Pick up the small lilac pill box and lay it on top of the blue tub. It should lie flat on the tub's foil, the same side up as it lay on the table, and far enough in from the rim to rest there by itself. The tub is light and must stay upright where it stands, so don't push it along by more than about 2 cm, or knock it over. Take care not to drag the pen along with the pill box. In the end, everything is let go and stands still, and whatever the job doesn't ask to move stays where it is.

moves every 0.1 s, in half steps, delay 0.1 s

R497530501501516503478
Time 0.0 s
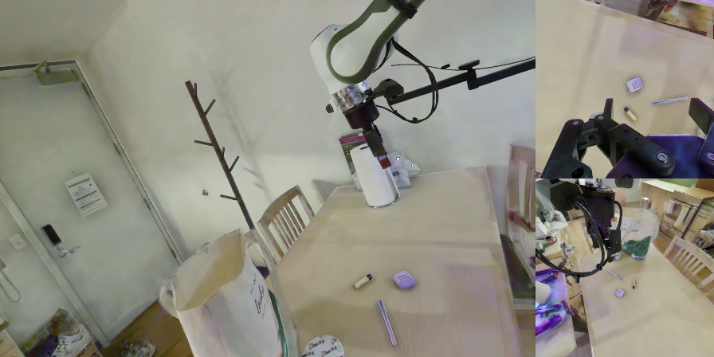C514 R562562424517599500468505405088e628468336

R493560500502532504478
R489586503503542507481
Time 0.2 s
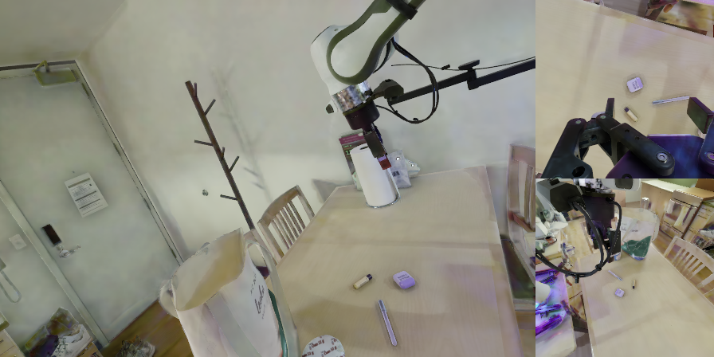C514 R561564424516599500464506407075e628468337

R487602502503546507491
R489594503503542507500
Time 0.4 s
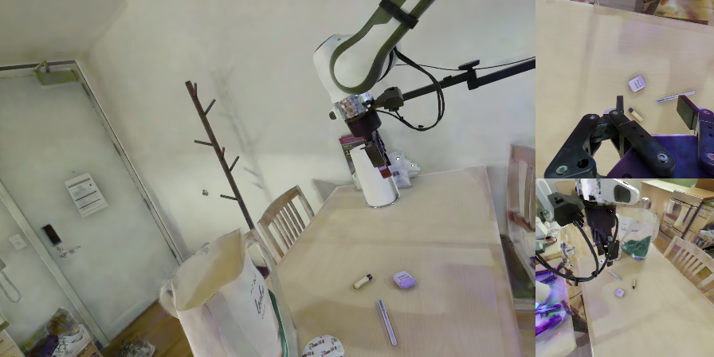C514 R561572424515599500454507411066e626468338

R489592503502542508500
R487592502502544508500
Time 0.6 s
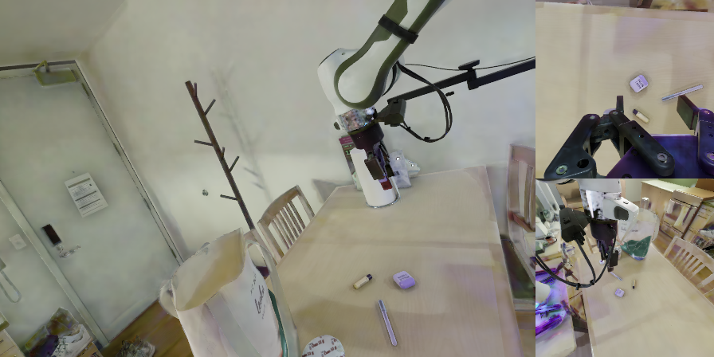C514 R560579424514599499446507416066e623468340

R487582502502540508500
R489586503502542508500
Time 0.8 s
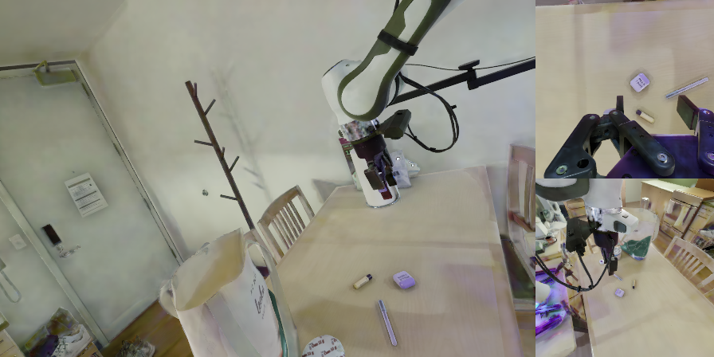C514 R559585424512599499438507422066e621468342

R488590505502542508500
R489584503501540505500
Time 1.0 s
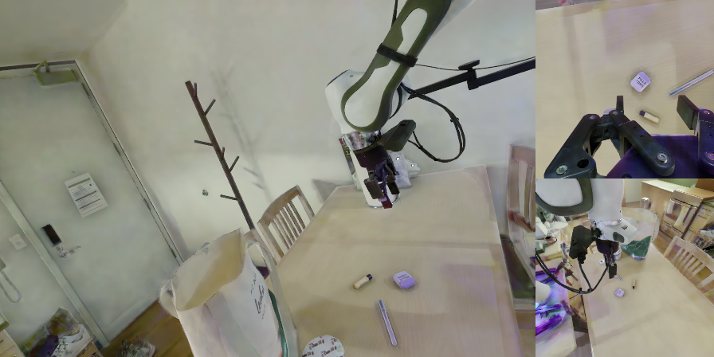C514 R558592424510599498431506428066e618468344

R491588504501542505500
R488592505503542507500
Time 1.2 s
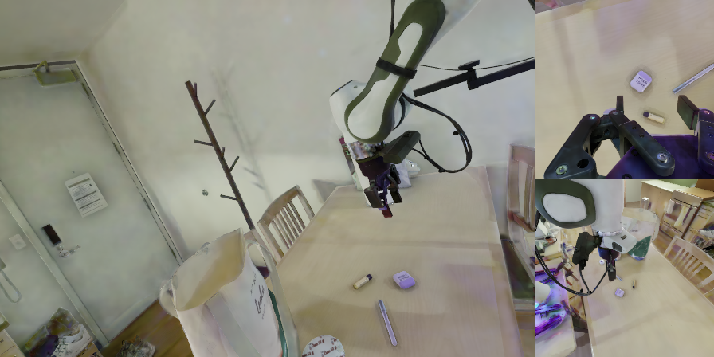C514 R557598424510600498424506435066e615469347

R490586506503540507500
R490590506503540507500
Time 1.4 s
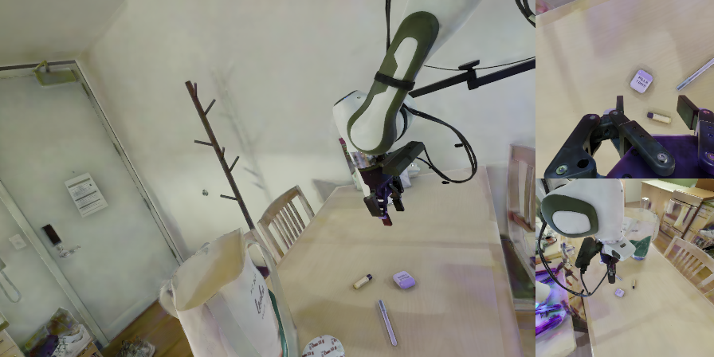C514 R556605424508600498418505442066e611470349

R490592506503542507500
R490584506501540505500
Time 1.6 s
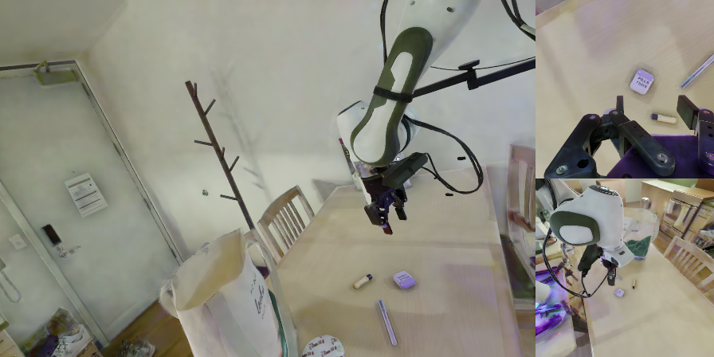C514 R556611424506600499413505450066e608471352

R490588506501542505500
R487588506501542505500
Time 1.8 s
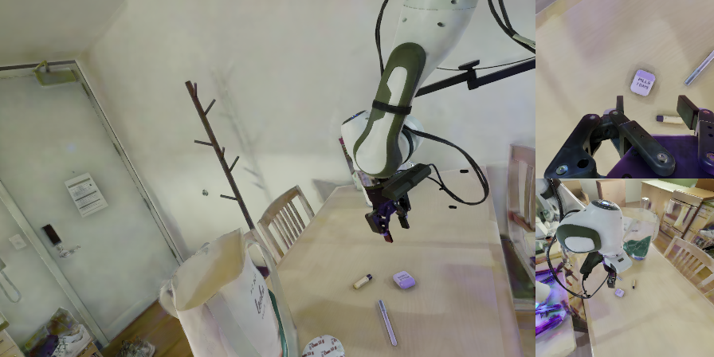C514 R555617424505600498409504459066e604473355

R485584505503538507500
R487562502502528504500
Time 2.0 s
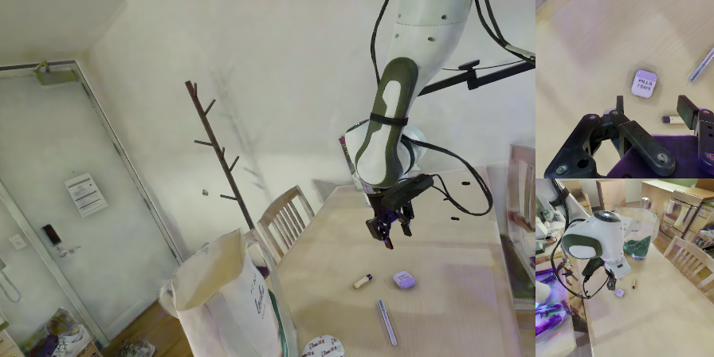C514 R555623425503600499405503468066e599475358

R488554500502524504500
R487544502501522503500
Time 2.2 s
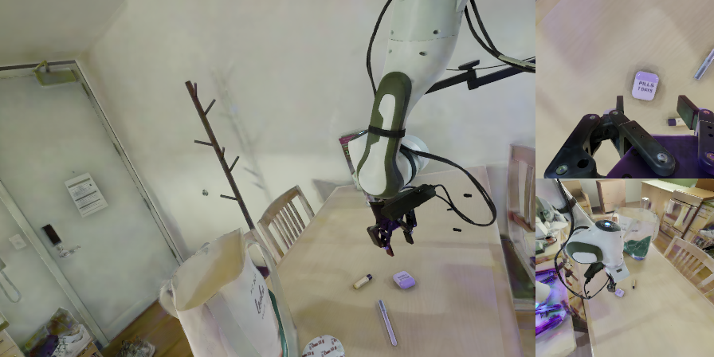C514 R555628425503600499404503473066e596477360

R487538502502522504500
R487534502501520503500
